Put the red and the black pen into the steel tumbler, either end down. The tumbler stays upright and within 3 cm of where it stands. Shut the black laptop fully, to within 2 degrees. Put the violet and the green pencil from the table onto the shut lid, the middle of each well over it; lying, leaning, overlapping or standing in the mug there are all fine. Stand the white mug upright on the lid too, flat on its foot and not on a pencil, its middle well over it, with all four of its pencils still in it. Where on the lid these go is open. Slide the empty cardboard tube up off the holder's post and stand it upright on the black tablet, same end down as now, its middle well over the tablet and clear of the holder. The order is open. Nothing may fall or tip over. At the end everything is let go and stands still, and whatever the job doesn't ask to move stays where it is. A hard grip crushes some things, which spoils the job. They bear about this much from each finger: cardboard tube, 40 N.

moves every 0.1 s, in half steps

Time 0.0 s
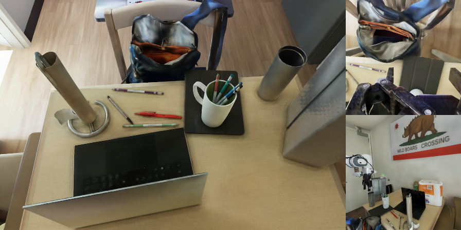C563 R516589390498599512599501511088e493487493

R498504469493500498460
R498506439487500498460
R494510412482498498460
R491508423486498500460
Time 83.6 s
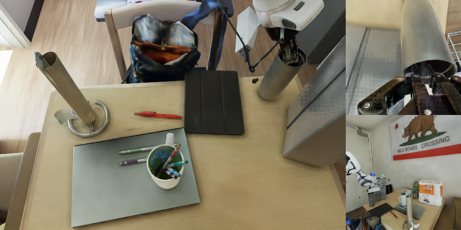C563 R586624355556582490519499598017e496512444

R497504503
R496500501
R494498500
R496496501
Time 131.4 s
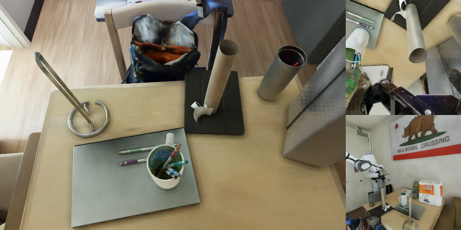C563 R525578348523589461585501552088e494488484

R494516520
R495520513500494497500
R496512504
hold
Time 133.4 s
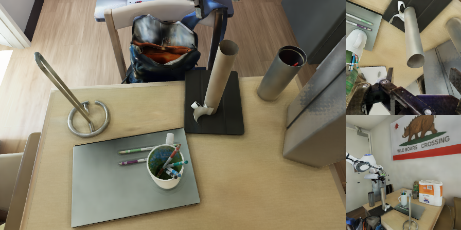C563 R525581350525589462584500555088e494488486

done
